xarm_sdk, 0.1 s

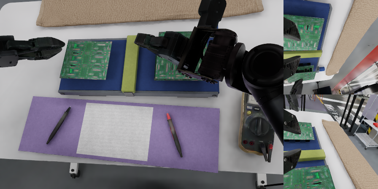R 519 -77 155, 46 69 -56, -2 -62 -78, 35. L 520 162 150, 39 -74 -55, -2 -61 79, 35. Camera 156 -200 752, 34 18 -92, 7 -98 -17
right.set_servo_cartesian([518.7, -77.3, 155.5, -125.6, -15.6, -22.9])
right.set_gripper_position(307)
left.set_servo_cartesian([519.6, 162.1, 150.0, 125.0, -14.7, 17.7])
left.set_gripper_position(310)

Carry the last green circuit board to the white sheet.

right.set_servo_cartesian([517.0, -44.4, 152.4, -125.3, -15.5, -22.8])
right.set_gripper_position(326)
left.set_servo_cartesian([522.7, 199.9, 148.6, 125.4, -14.9, 17.8])
left.set_gripper_position(327)
